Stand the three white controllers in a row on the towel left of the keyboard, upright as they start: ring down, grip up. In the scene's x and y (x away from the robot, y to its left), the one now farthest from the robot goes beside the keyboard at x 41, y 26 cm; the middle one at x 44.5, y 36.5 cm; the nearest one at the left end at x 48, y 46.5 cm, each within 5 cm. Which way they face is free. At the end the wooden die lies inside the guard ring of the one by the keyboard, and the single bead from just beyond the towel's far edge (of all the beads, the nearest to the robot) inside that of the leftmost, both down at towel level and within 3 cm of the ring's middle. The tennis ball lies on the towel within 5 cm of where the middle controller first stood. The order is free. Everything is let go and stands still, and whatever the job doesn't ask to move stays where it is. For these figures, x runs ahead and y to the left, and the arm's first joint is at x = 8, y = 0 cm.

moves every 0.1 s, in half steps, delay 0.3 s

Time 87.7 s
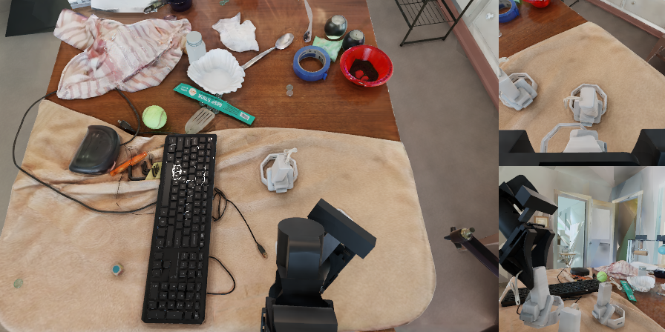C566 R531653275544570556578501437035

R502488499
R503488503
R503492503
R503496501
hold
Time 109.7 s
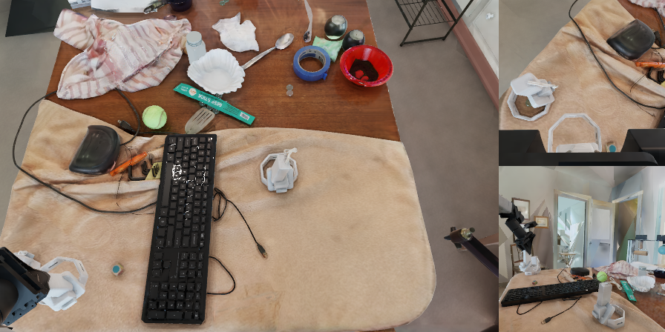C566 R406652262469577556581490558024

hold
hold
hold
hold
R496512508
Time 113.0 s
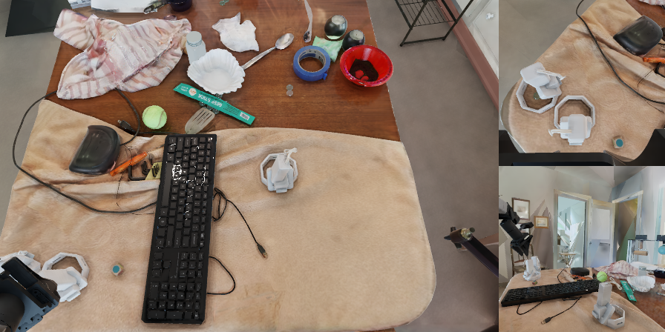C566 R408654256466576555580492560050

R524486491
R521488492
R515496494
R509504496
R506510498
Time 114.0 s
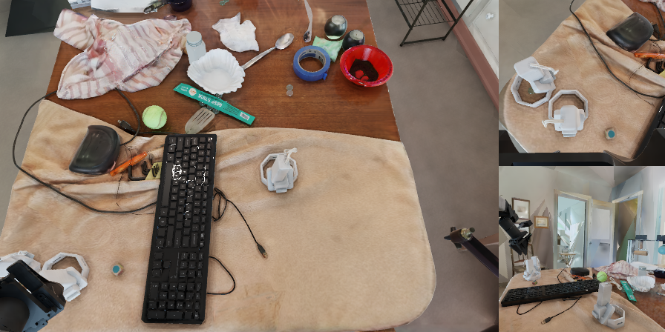C566 R412652255468577556581491559050

R496502501
R496502500
R496500501
R496500501
R496502501
R496500501
R496500501
R496500500
R496500500
R496500501
R498500507
R508502522498502501500
R523504549496506500500
R545506579493510498500
R568506607490514497500
R588506621489514498500
R604500623488514502500
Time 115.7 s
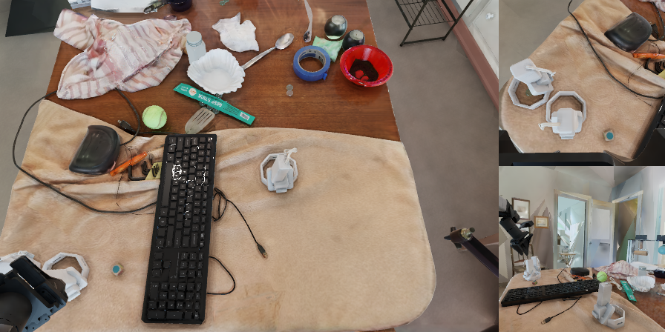C566 R413653259469577556582491557050

R619492624488512507500
R635484622491512510500
R649478619492512514500
R660480609495510515500
R668482595497508516500
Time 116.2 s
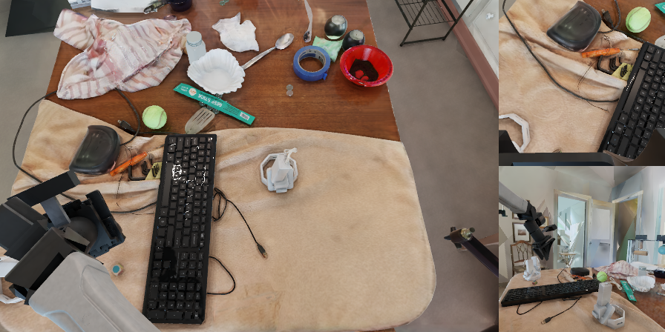C566 R438656289482583554591494541050

R672482579500508517500
R672480561504506516500
R669478546508506516500
R661476530512504515500
R649476515513502512500
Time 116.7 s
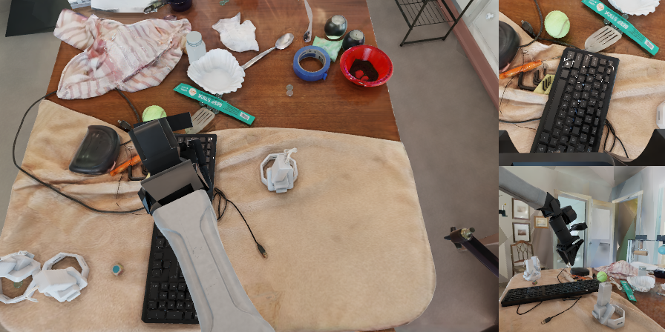C566 R473656310486584553597501525050

R632476506514500510500
R611476499514500510500
R590478494514498508500
R564478493513496506500
R536480493512494504500
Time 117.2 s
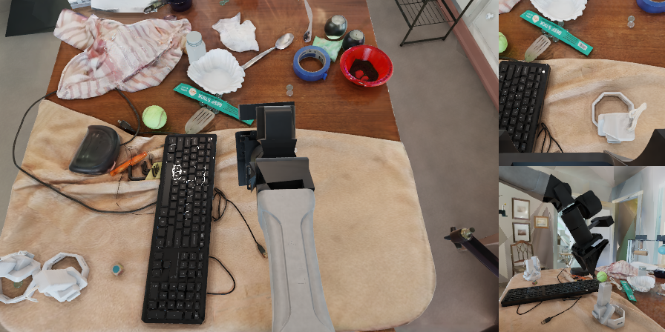C566 R508655316487581557599507512050

R511482494510492503500
R498482494507492502500
R496484495507494502500
R496484495505496502500
R498484494505496502500
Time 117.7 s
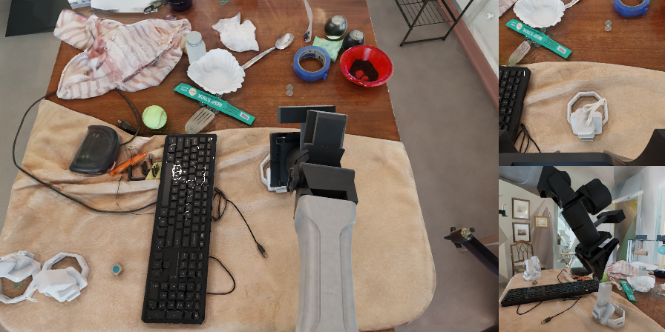C566 R520654315486578561599509510050

R499484496504498500500
R500486496
R500492496
hold
R501504497
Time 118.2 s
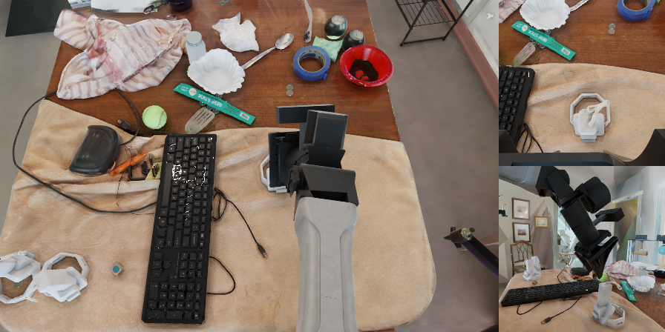C566 R519653315485577562599509513050

R501506497
R502504499
R502504499
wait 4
R498514507
R499526513
R497552531
R496574546
R495580549
R497572548
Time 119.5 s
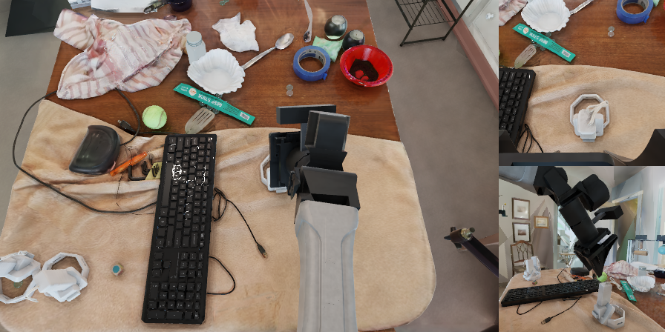C566 R520652315485576563599509513050

R494556547
R495546549508502499500
R494546547506502500500
R496534534
R494522524
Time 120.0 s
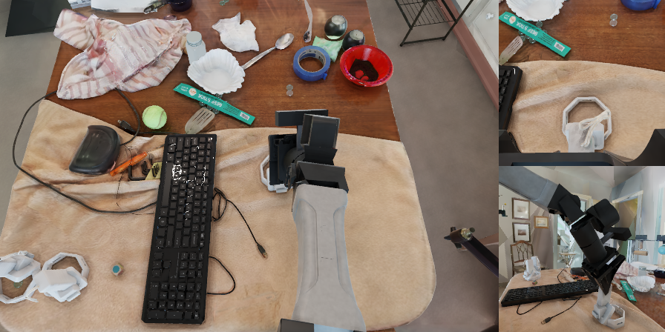C566 R520666321484578561599510513050

R493510515504502500460
R494508513504502500460
R495510510502502499464
R496510508499502498476
R496510506499502498476
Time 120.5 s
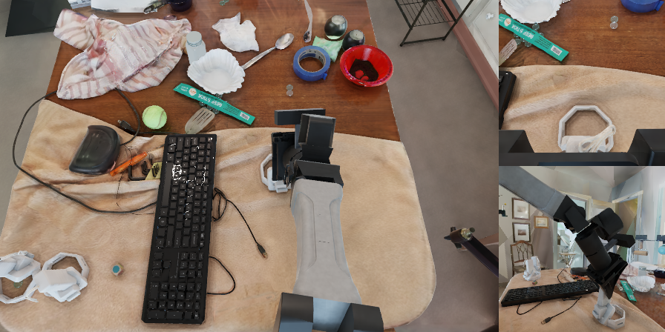C566 R520670325484576562599511513030

R498510505499500498476
R500494504
R500476500
R500448500
R502420499
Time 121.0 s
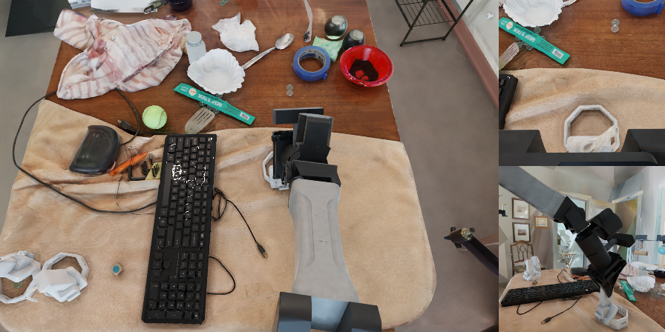C566 R519670326484576563599510513024

R500394500
R499382498
R496410491
R496440484
R495464481
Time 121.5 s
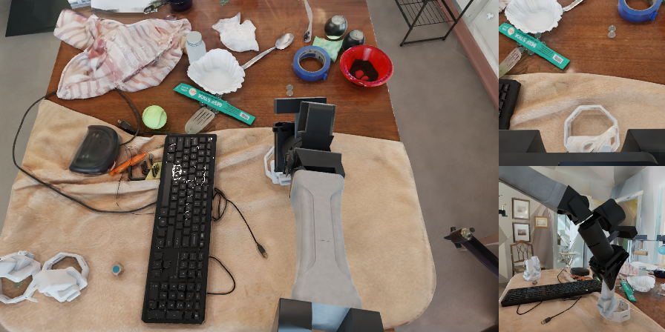C566 R520660328485577563599509512024

R496466482
R496462491
R498460494506498500490
R497458497507500502490
R498458501509500501490
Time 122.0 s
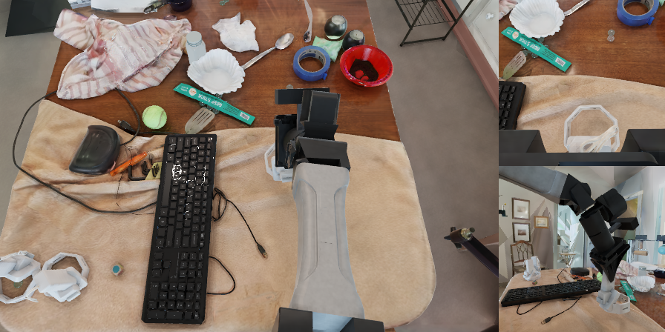C566 R520658327485578560599510511024

R499466503509500501490
R499482503
hold
R498510501
R498510501
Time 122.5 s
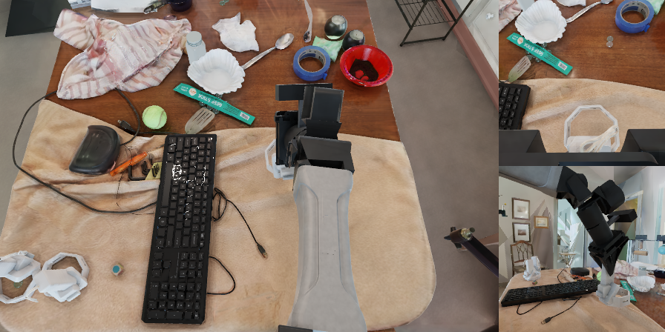C566 R520652326486576563599509512024

R499510503
R501510502
R501510502
R501510502
R501510502
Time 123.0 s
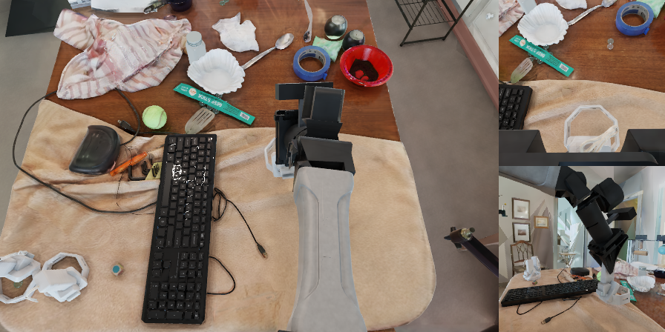C566 R519652326485576563599510512024

R501510502
R501510502
R501510502
R501510502
R501506502
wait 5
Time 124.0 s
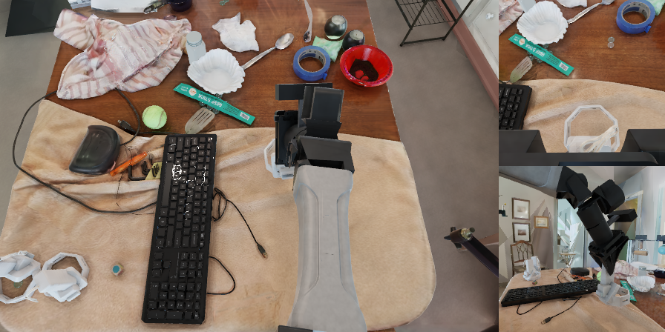C566 R519652326485576563599510512024

hold
R492502496498498501490
R466502494497494499490
R426502485497488499490
R381500474497482499490
R347496457497476499490
R328482440502474499490
R322466424506474500490
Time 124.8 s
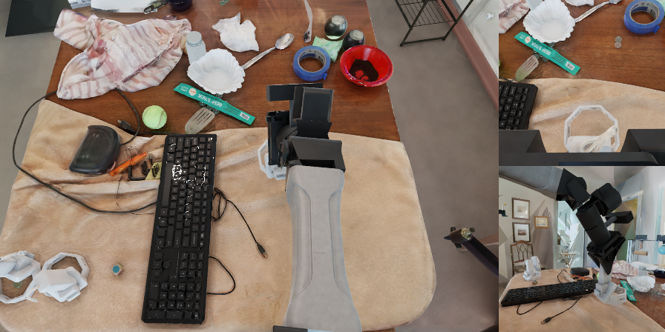C566 R510655325481578560598510518024

R320458407511472500490
R325460391511472500490
R337468373509472501490
R354476360507474502490
R375480355507476502490
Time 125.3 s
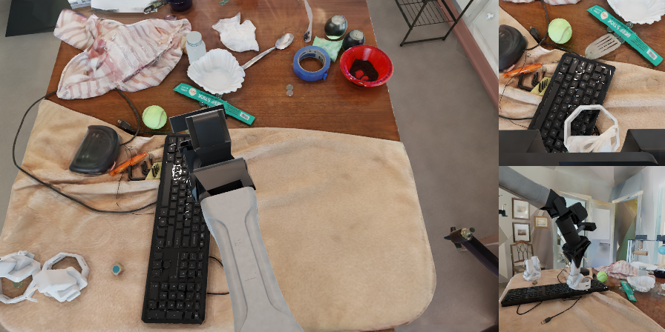C566 R474656310467580551591511540024

R397480357510478503490
R420478366510482505490
R441476381510486505490
R458476405508490505490
R474478431508494505490
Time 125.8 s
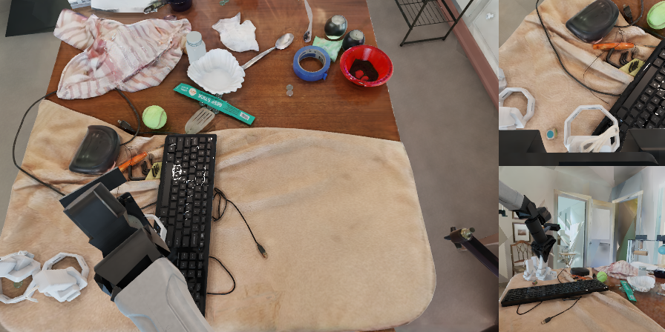C566 R442657278455580540576511564024

R489480459508500505490
R501480485508504505490
R506478504508506505490
R505476509508506505490
R505476509508504505490
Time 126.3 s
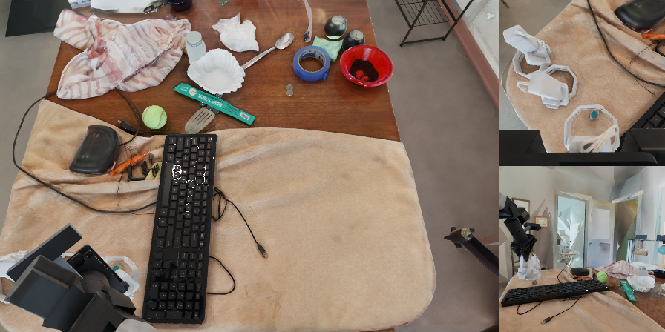C566 R433657258450579535568511573024

R505476507508504504490
R505476507506504504490
R504480505506502504490
R503486503
R501492502
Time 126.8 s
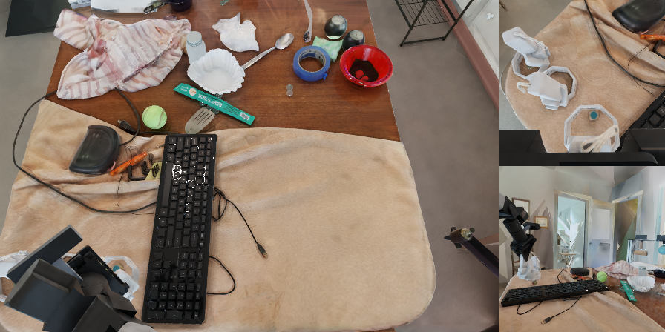C566 R433656259450578537569510572024

hold
hold
hold
R496516506
R490528512
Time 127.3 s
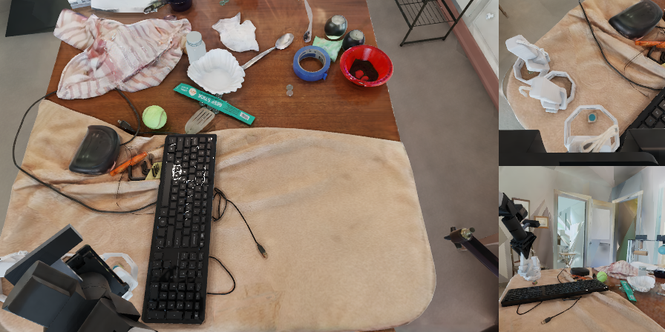C566 R434653259448576539569510571024

R484550519
R481572522
R484580519
R487572516
R487550511
R487536511
R488536507
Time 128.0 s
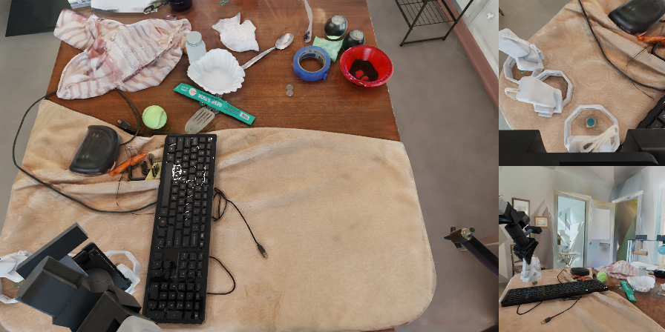C566 R432662262450577539570510571024

R491542505
R496538501
R498530501
R498520501497498499526
R496518501497498499526
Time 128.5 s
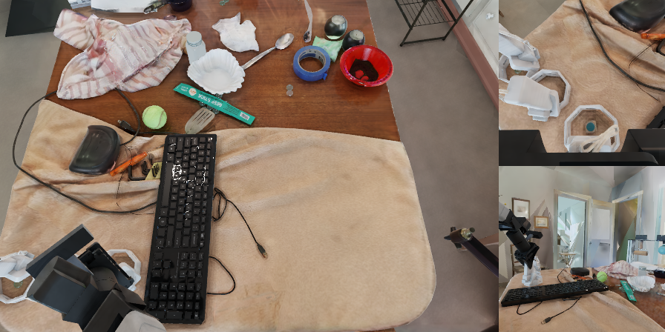C566 R431668263449576540570510571024

R501516497497498497525
R508514493496498495500
R517506483495498493500
R525494476495498493500
R537476461495498493500
